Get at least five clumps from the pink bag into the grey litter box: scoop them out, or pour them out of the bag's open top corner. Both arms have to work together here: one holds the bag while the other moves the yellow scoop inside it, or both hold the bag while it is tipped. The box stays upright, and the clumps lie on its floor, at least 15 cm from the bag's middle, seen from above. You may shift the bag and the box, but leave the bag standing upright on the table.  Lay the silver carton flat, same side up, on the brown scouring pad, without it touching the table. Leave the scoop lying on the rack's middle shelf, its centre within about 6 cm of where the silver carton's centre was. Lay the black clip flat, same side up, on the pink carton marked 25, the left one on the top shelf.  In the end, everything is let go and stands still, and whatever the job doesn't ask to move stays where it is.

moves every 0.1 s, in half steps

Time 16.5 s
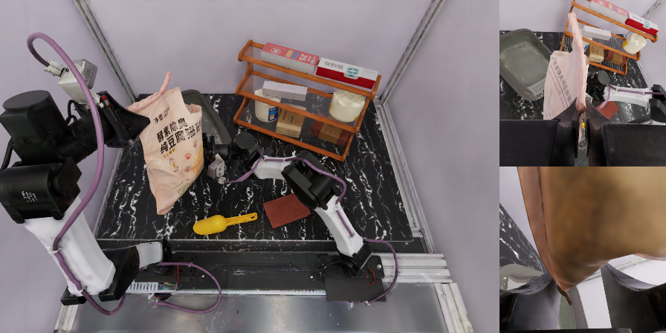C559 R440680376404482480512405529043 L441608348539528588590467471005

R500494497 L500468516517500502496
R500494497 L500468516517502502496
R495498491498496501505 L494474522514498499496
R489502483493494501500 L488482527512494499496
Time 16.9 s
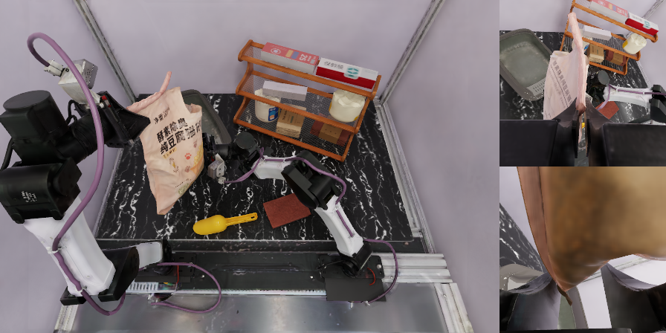C559 R440680376404482480512405529043 L441609348538528588590467471005

R482506476489490499500 L482490535509490495496
R477508467483488498500 L475494540505488493496
R470504458478484497500 L470498543504484492496
R468498449475482497500 L467502546503484490496
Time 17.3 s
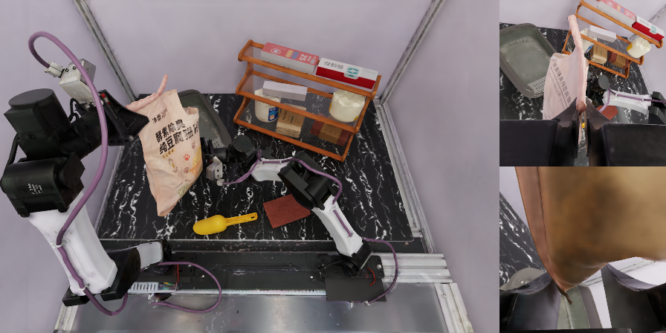C559 R438685374404483478508408538043 L438612352534531589590462479005

R468496449472482497500 L465508553500482490496
R468494449470480498500 L460516556494480489496
R468490446466480499500 L457522559490480490496
R468488443463478498500 L451528564487478490496
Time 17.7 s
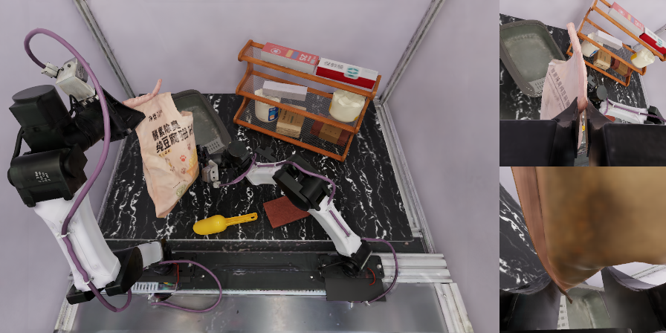C559 R434692370404485475501414551043 L433615357527533590589456489005

R473486443462478497500 L447534565483476491496
R474482444463478498500 L445536566481476489495
R477474444463478498500 L444538564480474490495
R478470443463478501500 L443540560479474489495
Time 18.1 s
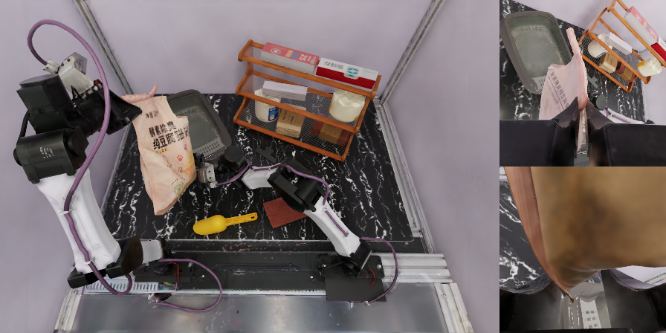C559 R431699365405486473492426566043 L428620365522541589587450502006

R483464442463476501500 L442540558479472489495
R486460443464476503500 L439540555477470487495
R490454445466476502500 L439540552476468488495
R492448445467476503500 L440540550476468488495
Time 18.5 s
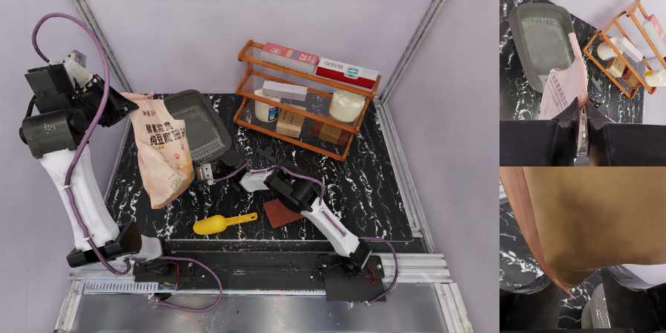C559 R430704362405487471484439578042 L422626373516549586584448514005

R495444445468476502500 L439542548476466488495
R498446446468474502500 L439546545475466487495
R504444446468474502500 L438552544473464488495
R506440449468476502500 L435554543473462488495
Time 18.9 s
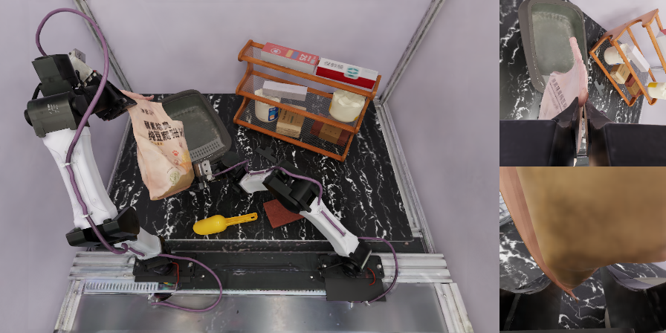C559 R430707359406488468475459588042 L416633382511558581579445528006

R511434453470476501500 L436556542474458490495
R515428458470476501500 L437558539473458491495
R521422466472478499500 L438564538473456491495
R526418475472480499500 L440568540471456492495
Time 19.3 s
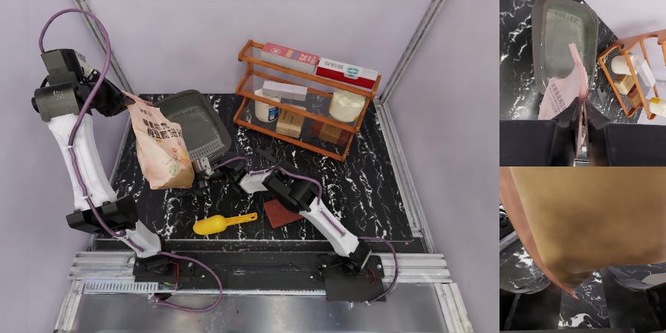C559 R432709355408489463466478591041 L411640390504565576572446543006

R532412483472480499500 L441574538471456492495
R537406492473482498500 L442576536469456493495
R543398500473484498500 L447578533471456495495
R545390505473484498500 L452580530470456498495
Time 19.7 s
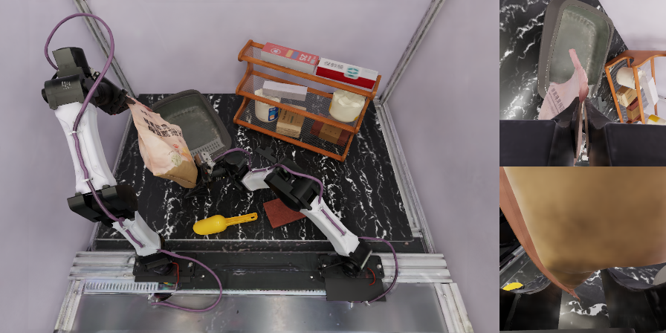C559 R437710354410491457457498590041 L406649397498572569564448557006

R546380510475486497500 L456580525470454501495
R548372513476486498500 L457582523470454501495
R548362516479488499500 L456588522468454502495
R534360511489492506500 L459572509472460504495
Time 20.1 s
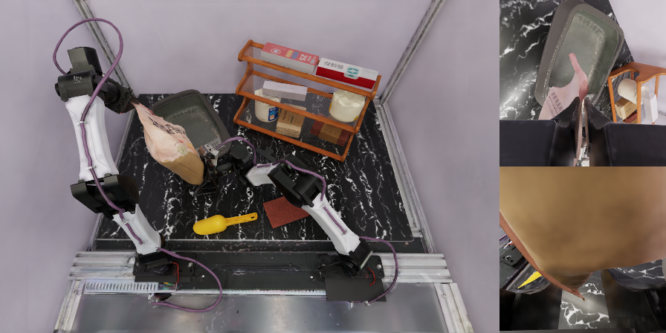C559 R444711356413493452451520585041 L404657403492577563555451567006

R519358508500496513500 L464554496477468506495
R507356505509500521500 L466536483479474506495
R500356503513502523500 L467528477482476506495
R498356504514504525500 L469528476482478506495
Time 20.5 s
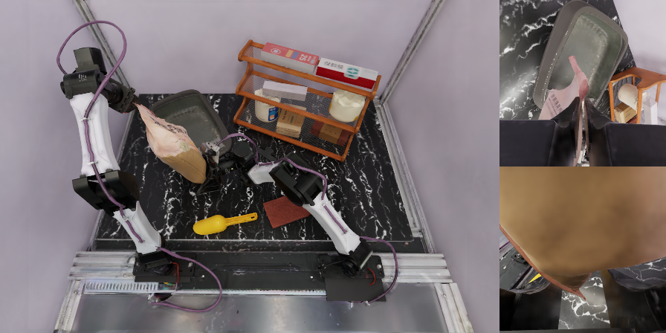C559 R446711356414494450450527583041 L404659405490578561552452570006

R498358504517504525500 L469528476482478506495
R511352511509500518500 L468546485478474504495
R511358511510502520500 L470546485478476504494
R524358522505500513500 L477562493474476503494
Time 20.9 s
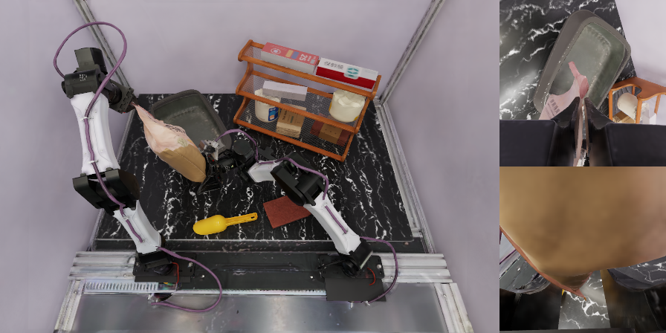C559 R447707355415494447449535579041 L401661406483579559547454575006

R533360530503500510500 L486576495469476499494
R541358534503500508500 L495584494465476497494
R530366532508502514500 L502572486469482496494
R529366528510504513500 L510570477465484494495
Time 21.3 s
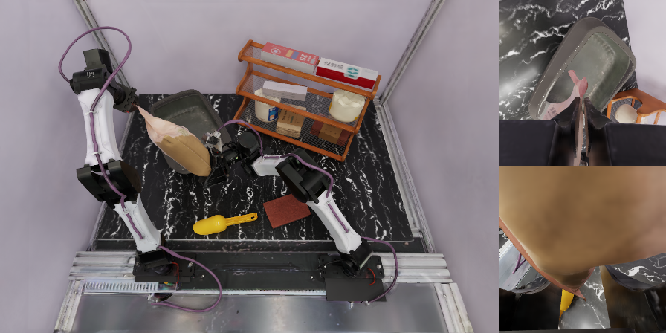C559 R453704357417495444449547572041 L399667410480582554540457581006

R516374520515506519500 L510556467469488496495
R515374516514506517500 L517562464464492493495
R516376518514506517500 L519568460463492491495
R515378516515506516500 L524566459461494490495
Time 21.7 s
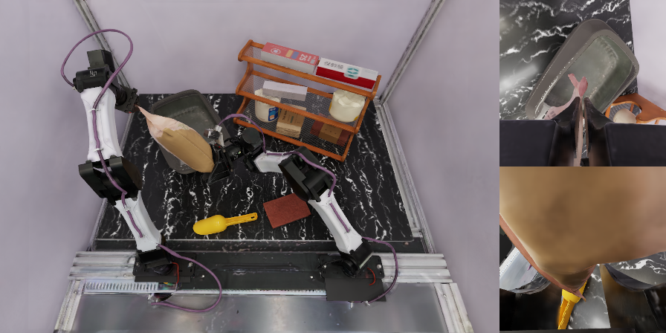C559 R457700359419497442450555566041 L398671411479584549534459585006

R514380515516508518500 L527562456462496487495
R511380514518510519500 L530556454462498487495
R508382514519510521500 L532554450463500486495
R503392513517512522500 L531550448465500487495
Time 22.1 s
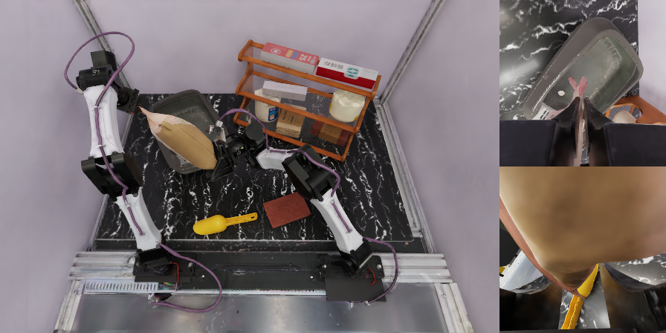C559 R460696359420498439451560563041 L399675412480587545530461587006

R503398513517512522500 L532552444463502486495
R501402514516514520500 L535552444462502484495
R498402514517514522500 L535550444463502486495
R495404514518514524500 L534544446465504487495
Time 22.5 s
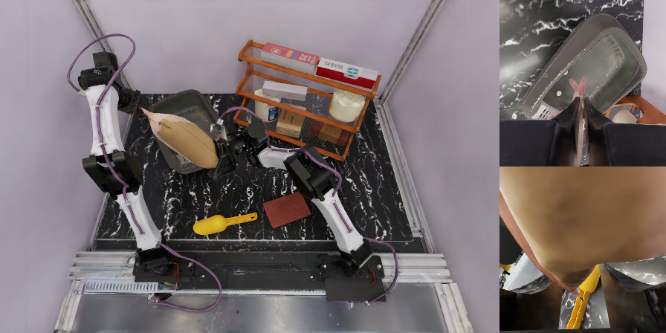C559 R462695359421499438451562561040 L399677413482589543529463588006

R491406515520516525500 L531538443466504489495
R488412514518516526500 L528536442467504490495
R487414515519516528500 L530534441467504490495
R487416515519518528500 L528534442468504492495
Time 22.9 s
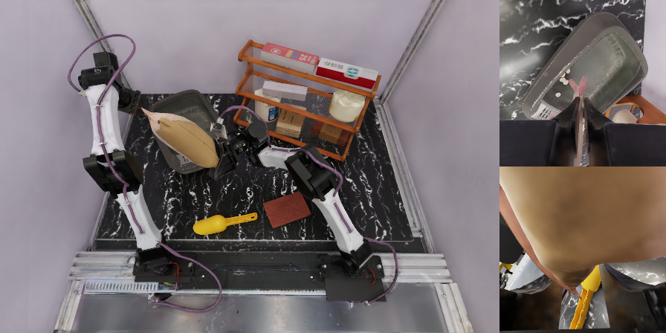C559 R462693359422499438451562561040 L400677413483589542528463589006

R485418517519518528500 L528534442470504491495
R486420518519518528500 L527534443468504492495
R485422520519518528500 L528536442468504492495
R485424520518518526500 L527534443468504492495
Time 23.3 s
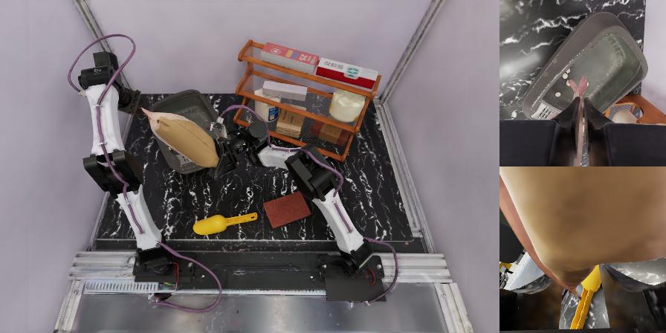C559 R463692359422500437451562561040 L400677413483589542528463589006

R484426518518518526500 L527534443468504492495
R485428520518518526500 L527534443468504492495
R485430520517518525500 L528534442468504492495
R483434521514518525500 L528532442470504491495
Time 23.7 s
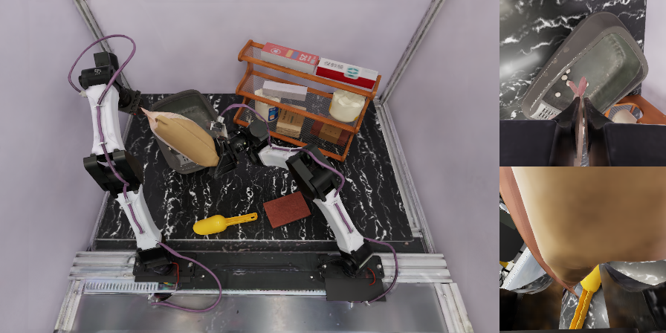C559 R463691359422500437449559563040 L400678413483589542528464589006

R482438519513518523500 L527530441471504492495
R482440519512518521500 L527530441471504492495
R482440519512518521500 L527530441471504492495
R482440519512518521500 L527528441471504492495
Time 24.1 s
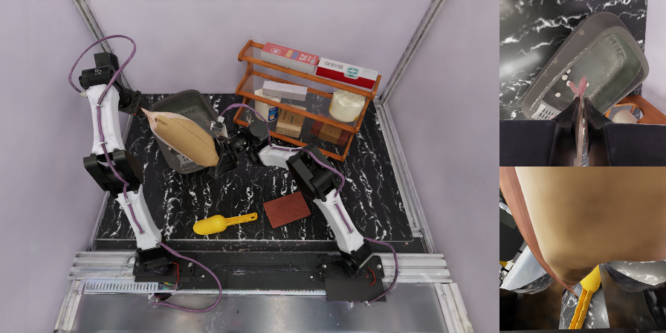C559 R463691359422500437449559563040 L400678413483589542528464589006

R482440519512518521500 L527526441471504492495
R482438519512518521500 L527528441471504492495
R482440519512518521500 L527526441471504492495
R470446521517520528500 L520514441476508496495
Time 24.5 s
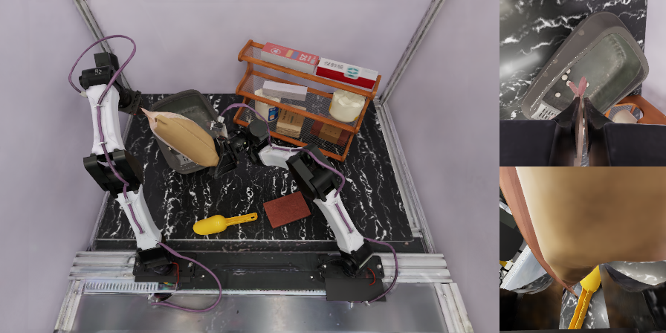C559 R463691359422500437449559563040 L400678413483589542527464589006

R458454520522522534500 L514500440479510499495
R442462517526524540500 L508482438485514504495
R428470515530528545500 L505464435492518509495
R413480509535532551500 L503446426497524512495
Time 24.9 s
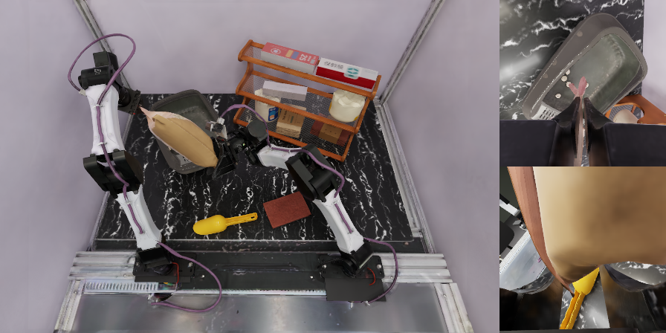C559 R462691358423500436445551567040 L399677413483589543530463588005

R402490508536536553500 L504428418505526516495
R394500507538542554500 L508420407509530518495
R392512505538546554500 L519422401510534520495
R395520509538550554500 L531432400508538519495
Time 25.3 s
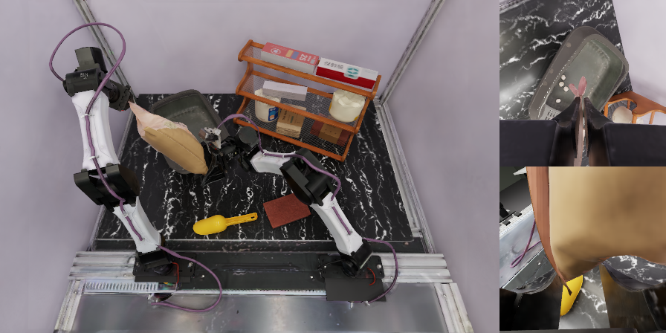C559 R451691353422495438438523575040 L396660408476576560542452577005

R400528512535552551500 L542444398505540519495
R423526525526548540500 L542480411493534511495
R432528530527548537500 L550488408491534507495
R437532534528548536500 L554492407492536506495
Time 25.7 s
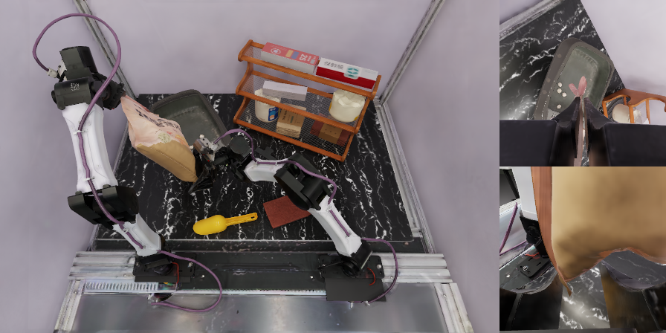C559 R443692349419490442442504581040 L397647403473564572554448566005

R447536536525544532500 L553508412487534503495
R450538537530544532500 L559502403489536506495
R455538540533544533500 L565496398491538507495
R465540543529542528500 L566510405487536503495
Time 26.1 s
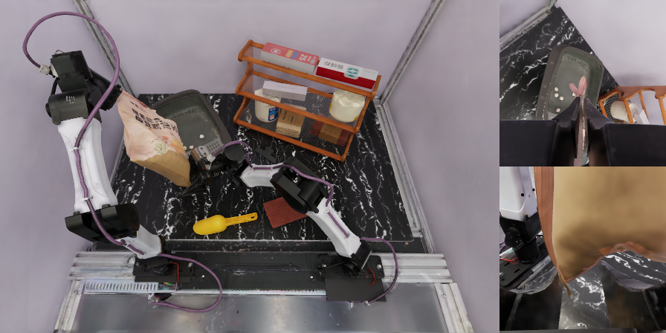C559 R436692346416487448449486585040 L400636396475550583564445553005

R470542546532542528500 L569510400487536505495
R473542549533544530500 L573510402491536507495
R478544553530542525500 L568522411488534507495
R482542555531542527500 L571520409489534509495
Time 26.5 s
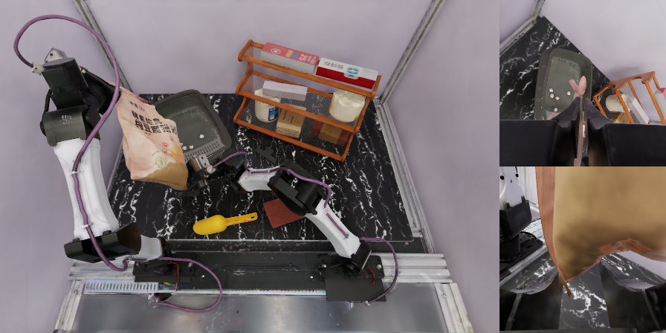C559 R433693346415485450457467584041 L406627388480538590572444540005

R484540558533542525500 L571518409491534512495
R488538560527540522500 L562528421489532509495
R492538565530542522500 L564526419491532512495
R496536566531542524500 L564524419495532514495
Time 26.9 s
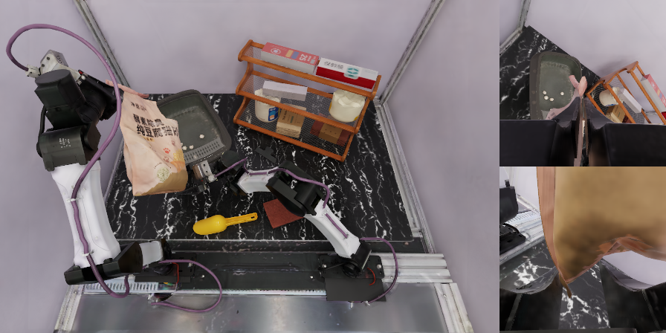C559 R431693347413483453465452581040 L412620380486528595578444528005

R498536565526540520500 L557532433490528513495
R503532569530540519500 L560528430494530515495
R507528573533542520500 L561522432498530517495
R507532568527538515500 L551534448494526515495
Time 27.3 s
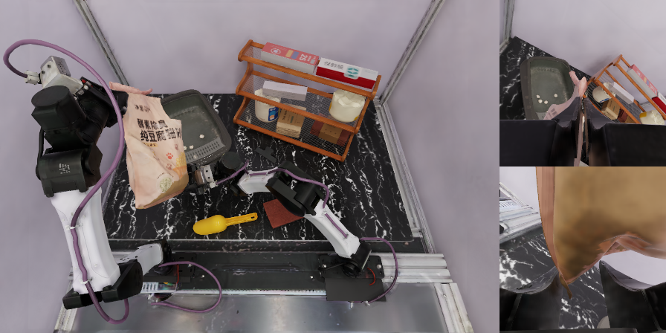C559 R430692350411481458478436574040 L421613370495515599584448512006

R514526573531538517500 L552524444500528516495
R519516576534538517500 L554516445504528518495
R520518574528536513500 L546520459501524517495
R526510579534538514500 L550512453506526518495
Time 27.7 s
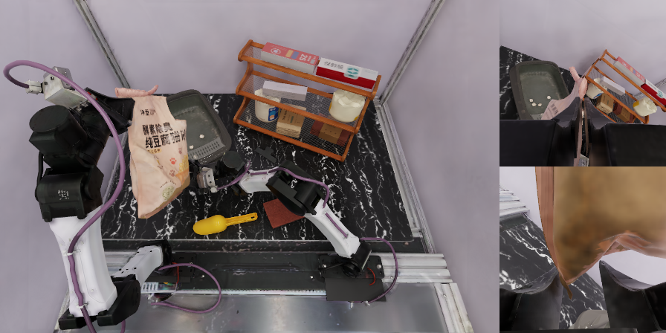C559 R430691355410480462489424564040 L428610362505505600588452498006

R532502579534536514500 L548504455510524520495
R529506566526532510500 L537506466509520518495
R535494567529532511500 L537496466512520519495
R536486563530530509500 L534486466518518519495
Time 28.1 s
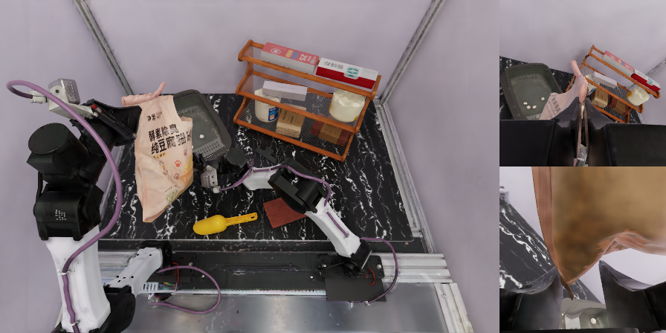C559 R432689362408479468500415553040 L434608355515498599589457486006

R541480565532532508500 L537474463524520517495
R540476560531530507500 L534470463526518517495
R539482553527528505500 L528474471522514516495
R537490550524526502500 L523478477520512515495
